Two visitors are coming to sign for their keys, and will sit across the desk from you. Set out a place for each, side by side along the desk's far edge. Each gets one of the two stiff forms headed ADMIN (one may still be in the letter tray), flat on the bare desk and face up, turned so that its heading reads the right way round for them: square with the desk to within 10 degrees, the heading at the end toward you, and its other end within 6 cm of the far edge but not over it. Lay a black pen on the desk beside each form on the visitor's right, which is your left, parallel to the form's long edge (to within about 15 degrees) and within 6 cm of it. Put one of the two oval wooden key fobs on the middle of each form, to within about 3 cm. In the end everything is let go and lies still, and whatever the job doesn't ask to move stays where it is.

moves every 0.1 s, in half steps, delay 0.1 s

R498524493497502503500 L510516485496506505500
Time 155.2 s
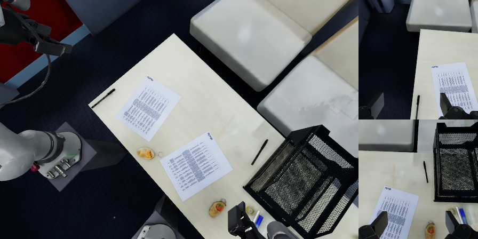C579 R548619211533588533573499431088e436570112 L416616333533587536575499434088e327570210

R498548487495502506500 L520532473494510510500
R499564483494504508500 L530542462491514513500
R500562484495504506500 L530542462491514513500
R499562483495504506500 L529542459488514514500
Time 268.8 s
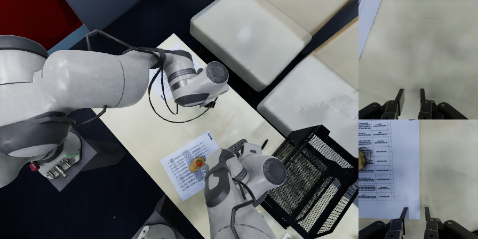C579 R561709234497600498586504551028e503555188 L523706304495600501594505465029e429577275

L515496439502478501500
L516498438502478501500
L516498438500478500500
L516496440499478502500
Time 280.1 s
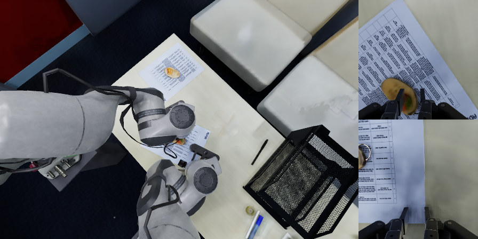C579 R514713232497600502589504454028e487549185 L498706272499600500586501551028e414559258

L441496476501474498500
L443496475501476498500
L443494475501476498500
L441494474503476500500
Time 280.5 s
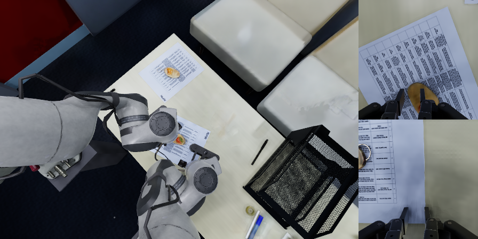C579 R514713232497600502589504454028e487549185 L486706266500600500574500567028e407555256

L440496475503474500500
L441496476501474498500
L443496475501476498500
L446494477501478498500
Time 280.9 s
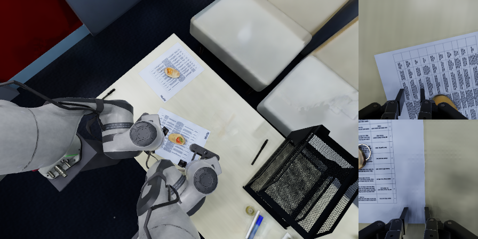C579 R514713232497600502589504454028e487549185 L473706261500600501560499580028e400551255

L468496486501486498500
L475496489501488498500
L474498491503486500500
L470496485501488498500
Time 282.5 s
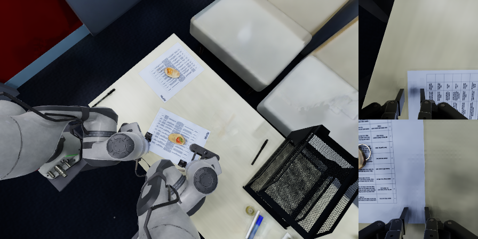C579 R514713232497600502589504454028e487549185 L461709256501600503546497589028e396549253

L498504499
L497510500
L497512500
L499514502
L497512500
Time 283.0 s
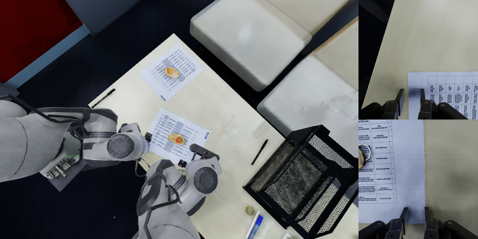C579 R514713232497600502589504454028e487549185 L461711256501600503546497589028e397550253

L499512502
L500510500
L502506501
L502504501e506504487
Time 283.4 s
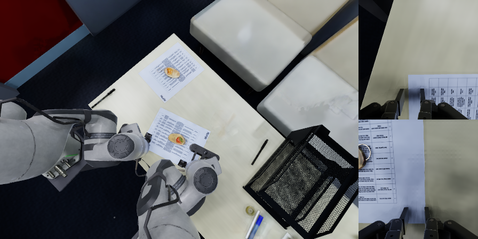C579 R514713232497600502589504454028e487549185 L460713256501600503546497589028e399551252

L502504501e504504485
L500506497
L502506501
L500504506
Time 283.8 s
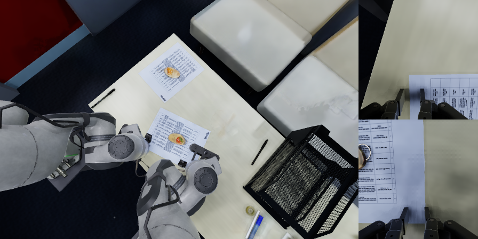C579 R514713232497600502589504454028e487549185 L460713255501600503546497589028e400551250

L500500500
hold
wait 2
L500500500
L500502500
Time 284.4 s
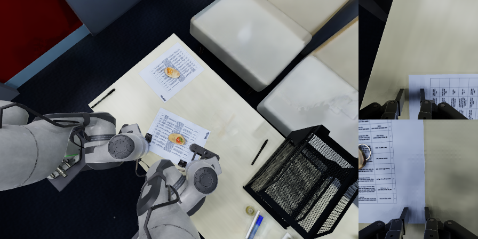C579 R514713232497600502589504454028e487549185 L460713255501600503546497589028e400551250

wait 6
R500500497 L502502504
R501500498 L505500510
R501500498499502502500 L509500518500504500500
R500500497500506500500 L512502526498506499500
R500500497500510500500 L514502527500510500500
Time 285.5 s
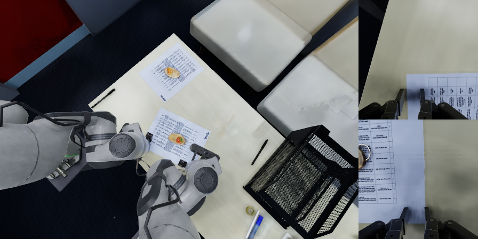C579 R514713232496600502588504452028e487549185 L462713258501600502548497588028e401552251

R501500496500510500500 L513502524500512500500
R500500497500512500500 L513502524501512498500
R498500496500512500500 L515502529501512498500
R498500496500512500500 L514502527500512500500
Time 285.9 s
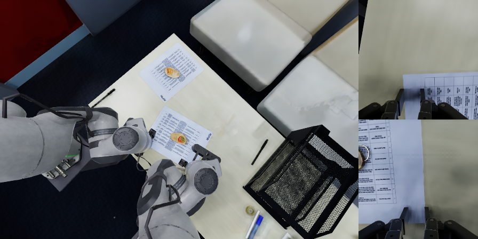C579 R514713232497600502583504444028e487549185 L464713262502600502556497583028e402552253

R498500496500512500500 L515502526500512500500
R498500496500512500500 L516502527500512500500
R498500496498512499500 L516502524500512500500
R498500496497512500500 L517502523500512500500
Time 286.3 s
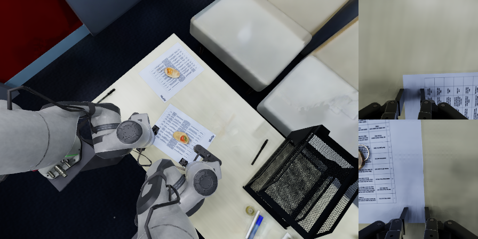C579 R514713232497600502577504437028e486549185 L467713266502600502563497578029e404553255

R498500496499510502500 L519502524501512498500
R498500496499510502500 L517502523501512498500
R497500495500512500500 L519502524500512500500
R497500495500512500500 L519502524500512500500
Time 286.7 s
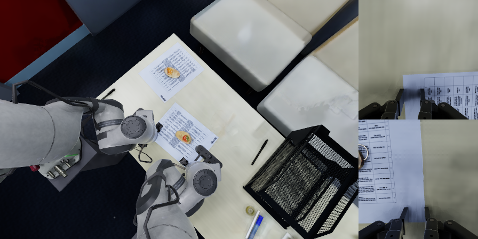C579 R514713232497600502572504431028e486549185 L469713269502600502569497573029e405554256

R497500495500512500500 L519502524500512500500
R497500495500512500500 L519502521501512498500
R498500496500512500500 L519502521500512500500
R498500496500510500500 L520502522500512500500
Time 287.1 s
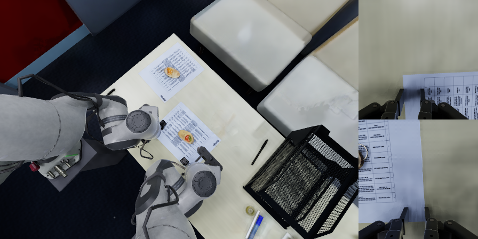C579 R514713231498600503566504425028e486549185 L473713273502600502575497566029e407555258

R498500496499510502500 L522502521500512500500
R497500497499512502500 L522502521501512498500
R497500497500512500500 L521502518501512498500
R495500496500512500500 L521502518500512500500
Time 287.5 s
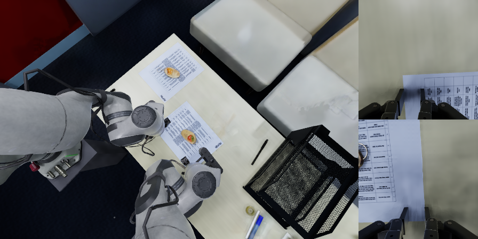C579 R514713231497600503558504418028e486549185 L477713276502600502581497558029e409556260

R495500496500512500500 L521502518500512500500
R497500497499510502500 L524502518500512500500
R497500497499510502500 L523502517501512498500
R497500497500512500500 L524502518501512498500
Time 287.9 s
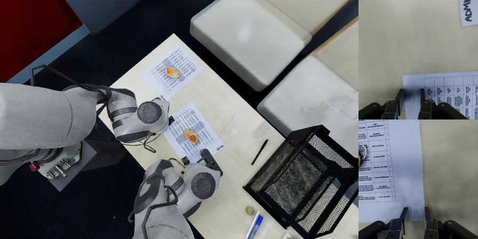C579 R513713231498600503551504414028e485549185 L481713279502600501586497551029e411557261

R497500497500512500500 L523502517500512500500
R495500496500512500500 L524502515500512500500
R495500496499510502500 L525502516498512499500
R495500496500510500500 L524502515500512497500
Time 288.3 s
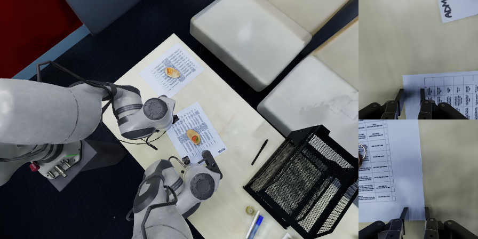C579 R513713230498600503543504410028e485549185 L485713282502600501590498543029e413559263

R497500497500512500500 L524502515501510498500
R497500497500512500500 L524502512500510500500
R497500497499510502500 L525502514500512500500
R497500497499510502500 L528502513500512500500
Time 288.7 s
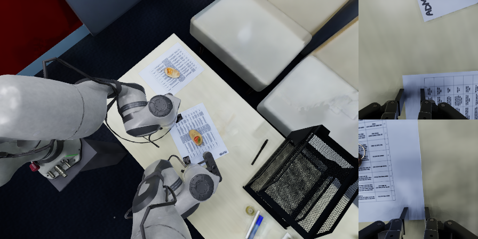C579 R513713230498600503535504406028e485549185 L489713284502600500594498535029e415560264

R497500497499512502500 L527502512501512498500
R497500497500512500500 L525502511501512498500
R497500497500510500500 L525502511498512499500
R496500499500510500500 L525502511498512499500
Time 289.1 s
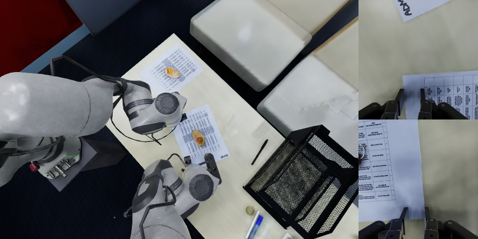C579 R513713230499600503527504404028e484549185 L494713285503600501596497527029e417562265

R496500499500512500500 L528502510500512500500
R494500498499512502500 L525502508501512498500
R497500497499510502500 L528502508501510498500
R497500497499510502500 L526502506498510499500
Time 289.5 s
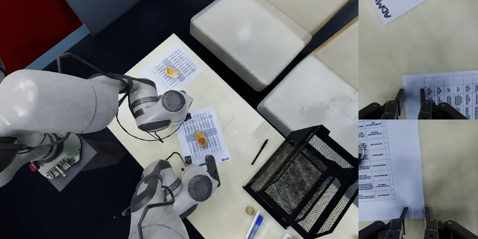C579 R512713230499600503518503402028e484549185 L498713287503600500598497519029e419564266

R497500497500512500500 L528502508500512500500
R496500499500512500500e489500504 L528502508500512500500
R496500499500510500500 L526502506501512498500
R496500499500510500500 L525502505500512497500
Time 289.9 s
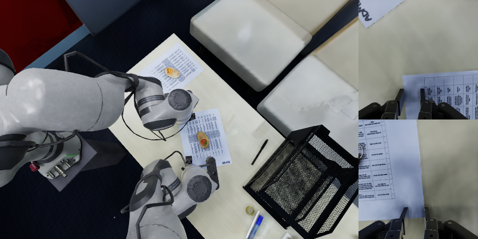C579 R511713230499600503510504401028e483549185 L503713287503600500599497510029e421566268

R501500498499512502500 L526502504498512499500
R501500498500510500500 L527502505500512500500
R500500500500510500500 L527502505500512500500
R498500499500512500500 L526504504501510498500
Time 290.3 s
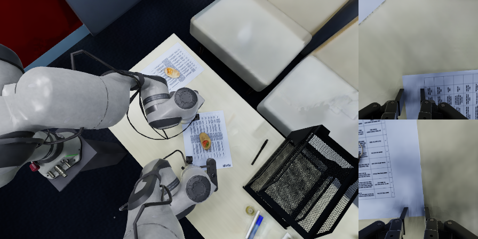C579 R511713230499600503501503400028e482549185 L508713288503600500600497501029e423568269

R498500499500510500500 L524502502500510500500
R500500500500510500500 L527502502500512500500
R500500500500512500500 L530502502498512499500
R500500500500512500500 L527504502500512497500
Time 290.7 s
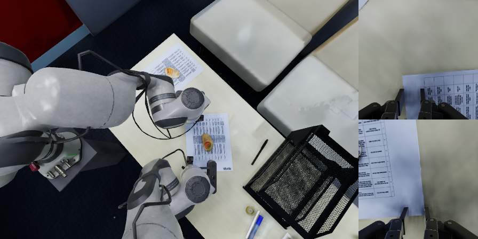C579 R511713230499600503492503400028e482549185 L513713288502600499600498493029e425570269

R498500499500510500500 L526504501501512498500
R498500499500510500500 L526502501500512500500
R500500500498512499500 L527502499500512500500
R500500500498512499500 L527504499498510499500
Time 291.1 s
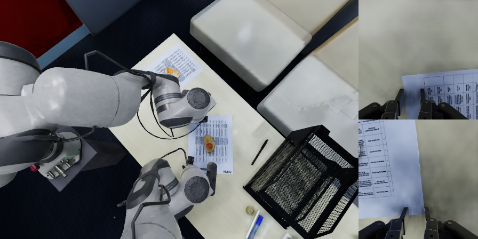C579 R511713230500600503484503401028e481549186 L517713288502600499599498484029e427572270

R499500502500510500500 L525504498500510497500
R500500500500510500500 L527504496498512499500
R499500502500512500500 L527502496500512500500
R499500502500510500500 L527504496500512500500
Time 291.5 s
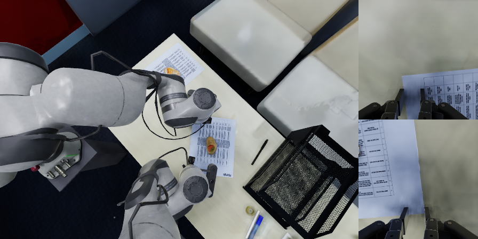C579 R510713230500600503475503403028e481549186 L521713287502600499597498476029e429575271

R497500500500510500500 L527504496500512497500
R498500499500512500500 L525504495500512497500
R498500499500510497500 L525504495500510500500
R500500500498510499500e488502505 L526504494500510500500
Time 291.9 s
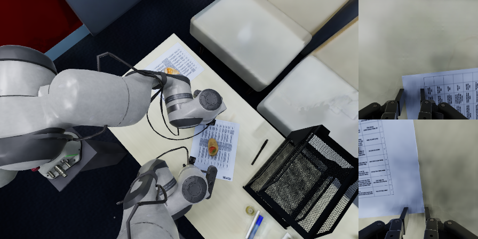C579 R510713230501600503468503405028e480549186 L526713286502600499595497468029e430577271

R500500500500512500500 L526504494500512500500
R499500502500512500500 L525504492500512497500
R499500502500510500500 L525504492498512499500
R499500502500510500500 L525504492498512499500
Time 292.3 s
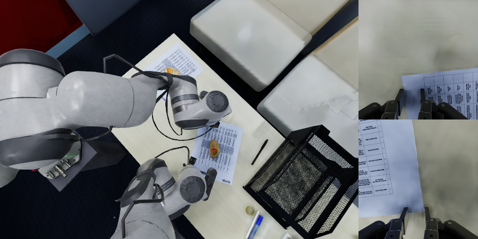C579 R510713230501600503461503408028e478549186 L530713285502600499592497461029e432580271

R499500502500510500500 L526504491500512500500
R500500500500512500500 L525504489501512498500
R499500502500512500500 L525504489500510497500
R499500502500510500500 L522504490498510499500
